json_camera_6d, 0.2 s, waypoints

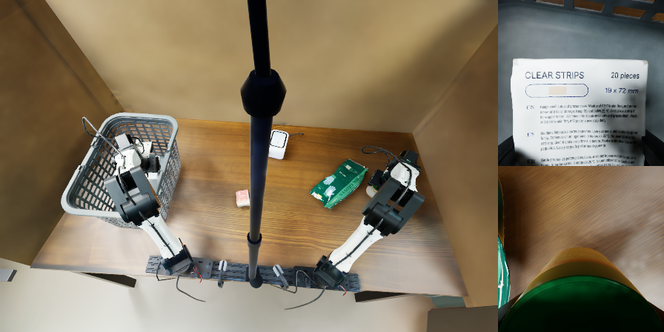R 556 95 1023, 13 34 93, 80 51 -30, 67. L -429 7 1042, -3 13 99, 100 -6 3, 64. Camera 979, 1 -54 -84
{"right": {"position": [0.556, 0.095, 1.023], "rotation": [0.580, -0.788, 0.208, 0.804, 0.513, -0.300], "gripper": 0.067}, "left": {"position": [-0.429, 0.007, 1.042], "rotation": [-0.061, -0.990, 0.131, 0.998, -0.057, 0.034], "gripper": 0.064}}

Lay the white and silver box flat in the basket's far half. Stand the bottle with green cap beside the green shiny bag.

{"right": {"position": [0.581, 0.089, 1.026], "rotation": [0.632, -0.760, 0.150, 0.755, 0.560, -0.341], "gripper": 0.064}, "left": {"position": [-0.432, 0.024, 1.057], "rotation": [-0.087, -0.984, 0.152, 0.995, -0.078, 0.064], "gripper": 0.060}}
